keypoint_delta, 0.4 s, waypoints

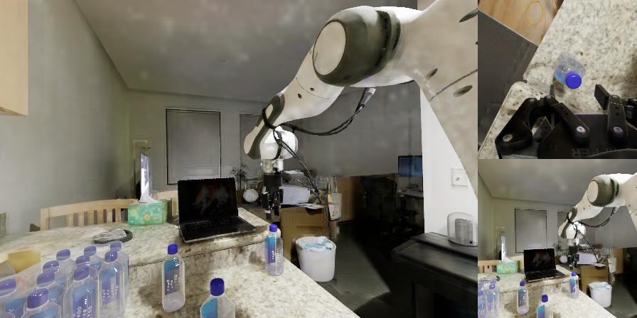R 130 217 759, 0 100 0, -61 0 -80, 65. Camera 434, 0 -1 100, 100 2 0

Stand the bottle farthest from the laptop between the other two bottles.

R496555498498499496503499503
